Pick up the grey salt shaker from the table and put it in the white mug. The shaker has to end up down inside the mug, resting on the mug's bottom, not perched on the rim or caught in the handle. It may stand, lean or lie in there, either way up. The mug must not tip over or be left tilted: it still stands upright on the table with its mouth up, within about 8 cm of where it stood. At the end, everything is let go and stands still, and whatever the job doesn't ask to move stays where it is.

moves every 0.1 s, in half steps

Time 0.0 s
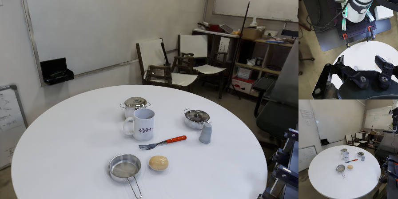C528 R606527376508594468417489446088e658427297

R487516509503500501477
R471530518505498502477
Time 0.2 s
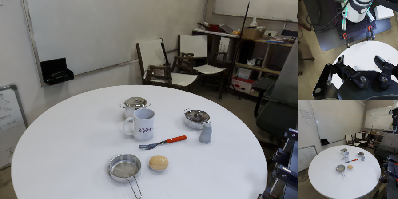C528 R605527376508595469417489446081e657427297

R454550529508498503479
R441562533508498503489
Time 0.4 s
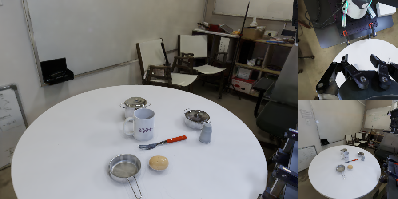C528 R603530378507595471417489445066e656426299

R434570537508498503500
R445556529
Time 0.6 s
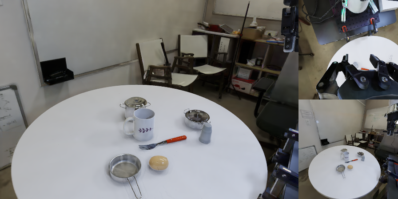C528 R598535381507596473418490443065e653425303

R445558529505500502500
R442560532507500501500
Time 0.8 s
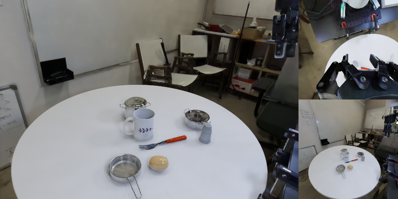C528 R595539383507597475419491442065e650423307

R436566538510500502500
R445554529507502501500
